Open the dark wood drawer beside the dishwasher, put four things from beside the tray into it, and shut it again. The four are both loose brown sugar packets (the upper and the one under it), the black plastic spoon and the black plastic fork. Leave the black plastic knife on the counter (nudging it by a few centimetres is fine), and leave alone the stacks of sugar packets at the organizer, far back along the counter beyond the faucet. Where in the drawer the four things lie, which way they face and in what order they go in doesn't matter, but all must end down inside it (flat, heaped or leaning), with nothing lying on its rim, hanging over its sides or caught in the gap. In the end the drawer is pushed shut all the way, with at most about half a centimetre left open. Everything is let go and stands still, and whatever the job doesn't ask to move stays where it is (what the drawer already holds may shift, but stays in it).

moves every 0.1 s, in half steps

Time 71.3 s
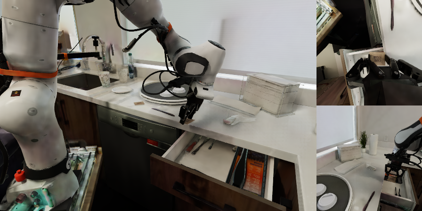C524 R530600430478595522567499574058e449475378

R561506409496494499490
R563518410496494499490
R564526414494494500490
R565534416494494500490
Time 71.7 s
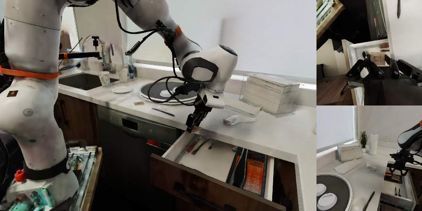C524 R536603418478595522567498575058e453476376

R566548426494494500490
R567560432494494500490
R570568440493496498490
R572578447493496498490
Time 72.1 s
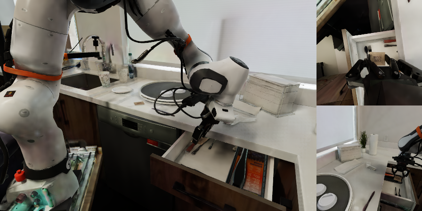C524 R540610409476595522566499575058e459480376

R574584453493496496490
R574588459494498495490
R569592465494498495490
R564594471494498495490
